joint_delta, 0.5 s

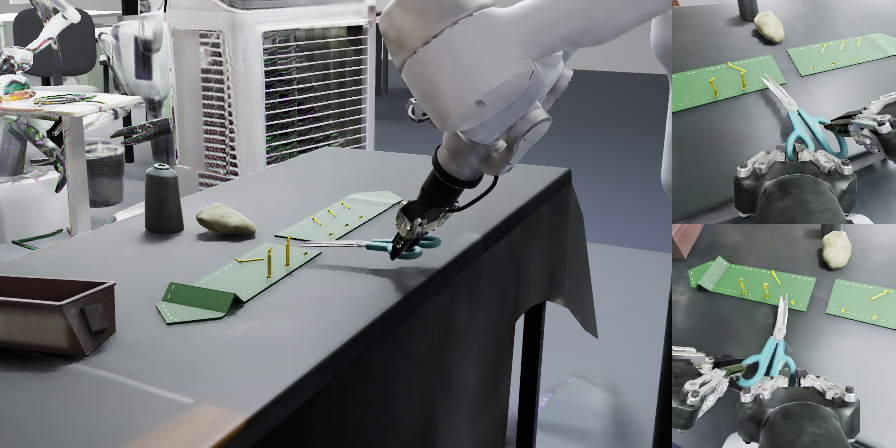R joints 12 55 -75 117 118 -10 61, 420 24 44, 47 27 -84, 40 -91 -7, 11. L joints 5 -33 64 -127 -99 13 -58, 404 96 38, 55 -22 -80, -27 -96 8, 13. Camera -113 1164 433, 48 -83 -28, -87 -50 0

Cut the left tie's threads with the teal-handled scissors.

R515507497467448392374489 L469667521521625583800487
